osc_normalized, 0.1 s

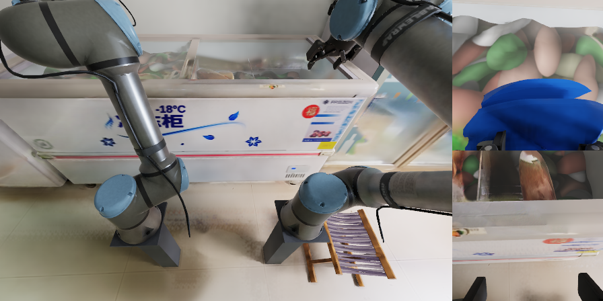R 375 -359 963, 48 0 -88, 0 -100 1, 87. L 781 538 944, 64 6 -77, 11 -99 1, 59. Camera -263 -4 1220, 68 -2 -73, -2 -100 1

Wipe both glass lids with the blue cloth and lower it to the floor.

[0.000, 0.000, 0.000, 0.000, 0.000, 0.000, -1.00, 0.047, -0.173, 0.000, 0.006, 0.004, 0.009, 0.57]
